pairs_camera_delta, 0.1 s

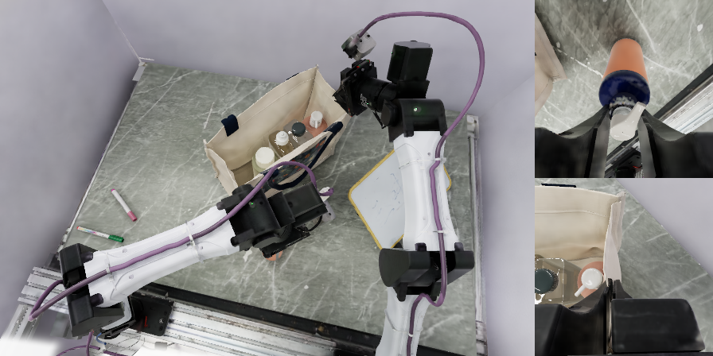R 165 -197 683, -53 -46 71, 79 -58 21, 5. L 10 136 646, 25 26 93, 41 85 -34, 28. Camera 811, -2 -36 -93

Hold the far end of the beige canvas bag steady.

R: position x=-2 y=+0 z=-1 rotation rx=+0.1 ry=-0.3 rz=-0.2 grip=-5 | L: position x=+3 y=-1 z=+4 rotation rx=+0.3 ry=+0.1 rz=-0.1 grip=-28
